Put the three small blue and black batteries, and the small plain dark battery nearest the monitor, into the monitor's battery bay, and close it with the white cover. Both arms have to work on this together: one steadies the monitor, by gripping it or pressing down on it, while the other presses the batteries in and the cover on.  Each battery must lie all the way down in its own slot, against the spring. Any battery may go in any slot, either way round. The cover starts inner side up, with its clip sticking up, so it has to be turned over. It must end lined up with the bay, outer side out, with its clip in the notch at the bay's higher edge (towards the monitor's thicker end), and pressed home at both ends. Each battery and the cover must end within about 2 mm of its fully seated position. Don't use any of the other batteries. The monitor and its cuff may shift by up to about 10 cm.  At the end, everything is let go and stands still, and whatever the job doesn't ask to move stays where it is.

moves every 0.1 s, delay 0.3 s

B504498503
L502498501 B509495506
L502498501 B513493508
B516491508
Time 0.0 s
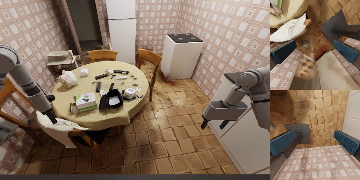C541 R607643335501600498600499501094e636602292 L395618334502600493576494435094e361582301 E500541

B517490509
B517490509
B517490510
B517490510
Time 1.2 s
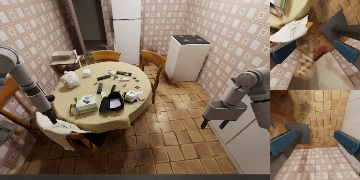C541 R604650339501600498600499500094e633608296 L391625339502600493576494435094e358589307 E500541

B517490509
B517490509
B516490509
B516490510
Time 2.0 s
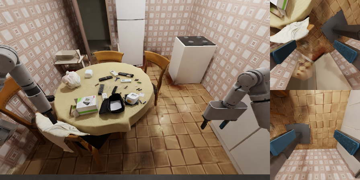C542 R605651333501600498600499500094e634610290 L393626333502600493576494435094e359590301 E500541

B517490510
B517490510
B517490509
B516490509
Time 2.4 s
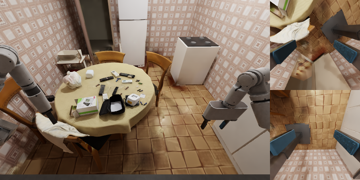C542 R607649339501600498600499501094e636608296 L395624338502600493576494435094e361588306 E500541

B516489509
B516489510
B517489510
B517490510
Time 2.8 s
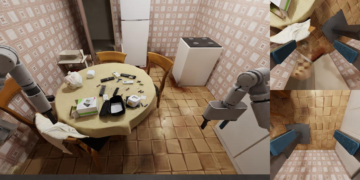C541 R601646337501600498600499499094e629605294 L389621338502600493575494434094e355585306 E500541

B517490510
B517490509
B516490510
B516490510
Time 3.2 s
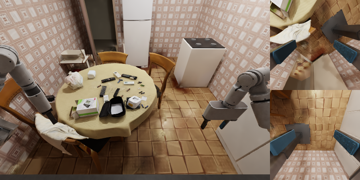C542 R607649337501600498600499500094e636608294 L395624336502600493576494435094e361588303 E500541

B516490510
B516490510
B517490509
B517490509
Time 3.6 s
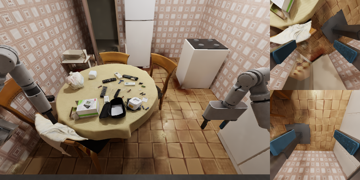C542 R604648338501600498600499501094e634607295 L392624336502600493577494436094e359587303 E500541

B517490510
B517489510
B516489510
B516489510
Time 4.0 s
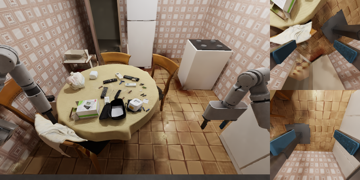C542 R607650337501600498600499500094e636608293 L395625338502600493575494435094e361589305 E500541

B516490510
B517490510
B517490510
B517490509
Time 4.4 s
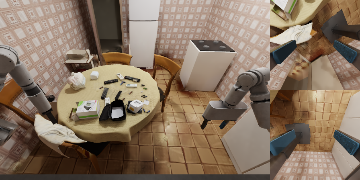C542 R604645335501600498600499500094e632604292 L392620336502600493575494435094e358584304 E500541

B517490509
B516490510
B516490510
B516489510
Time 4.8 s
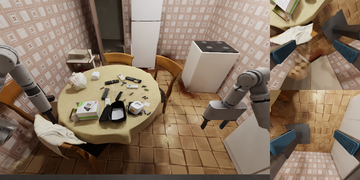C541 R606647337501600498600499500094e635606294 L394622337502600493576494435094e360586304 E500541

B516489510
B517489509
B517490509
B517490510
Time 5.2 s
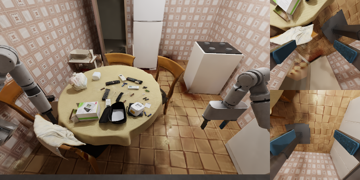C542 R608651340501600498600499501094e637610297 L396626339502600493576494435094e362590307 E500541

B516490510
B516490510
B516490510
B516490509
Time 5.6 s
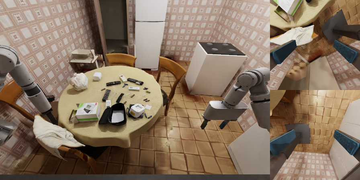C542 R604648336501600498600499501094e634607293 L392623334502600493576494435094e359587302 E500541

B517489509
B517489510
B517489510
B517490510
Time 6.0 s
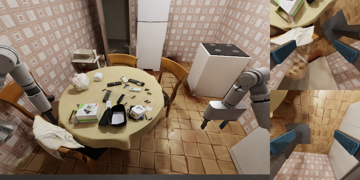C542 R605648338501600498600499500094e634607295 L393623339502600493575494435094e359587306 E500541

B516490510
B516490510
B516490509
B516489509
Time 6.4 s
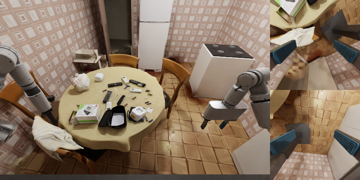C542 R605648337501600498600499500094e634607294 L393623337502600493576494435094e359587305 E500541

B516489510
B516489510
B517490510
B517490510
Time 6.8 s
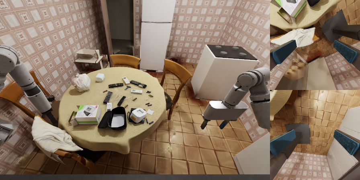C542 R606647337501600498600499501094e635606294 L394623336502600493576494435094e360587303 E500541

B517490509
B516490509
B516490510
B516490510
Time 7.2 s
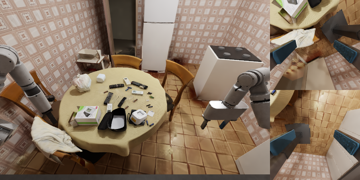C542 R609646338501600498600499501094e638605295 L397622337502600493576494435094e363586304 E500541

B516490510
B516489510
B516489510
B516489510
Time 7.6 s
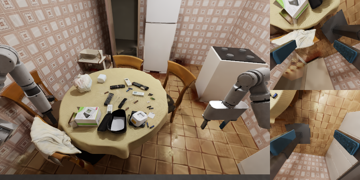C541 R604647339501600498600499499094e632606296 L392622342502600493575494434094e358586310 E500541

B517490510
B517490509
B517490509
B516490509
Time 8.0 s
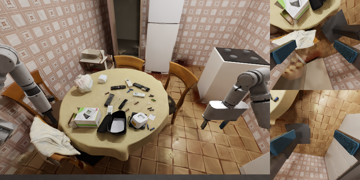C542 R606649337501600498600499500094e635608294 L394624337502600493576494435094e360588304 E500541

B516489510
B516489510
B516489510
B516490510
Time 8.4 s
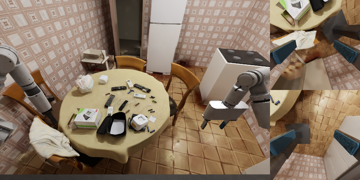C541 R606646339501600498600499500094e635605295 L394622338502600493576494435094e360585306 E500541

B516490510
B516490510
B516490510
B516489509
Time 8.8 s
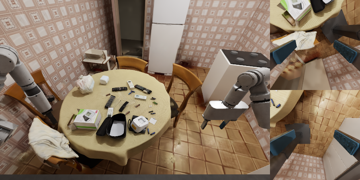C542 R606648336501600498600499500094e635607292 L394623336502600493576494435094e360587304 E500541

B517489509
B517489509
B517490510
B516490510
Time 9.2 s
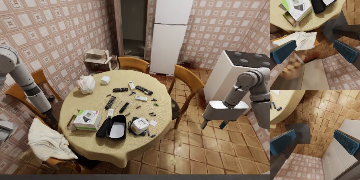C541 R608648335501600498600499500094e637607292 L396623335502600493576494435094e362587302 E500541

B516490510
B516490510
B516490510
B516489510
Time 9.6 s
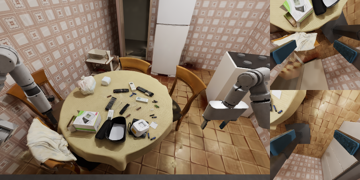C542 R608643337501600498600499499094e636602293 L395619339502600493575494434094e361583307 E500541

B516489509
B516489509
B516490510
B516490510
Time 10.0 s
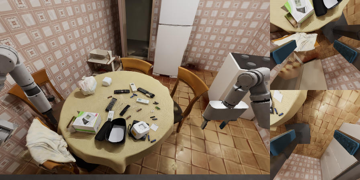C542 R607646338501600498600499501094e637605295 L395622336502600493576494436094e361586303 E500541

B516490510
B516490510
B516489510
B517489509
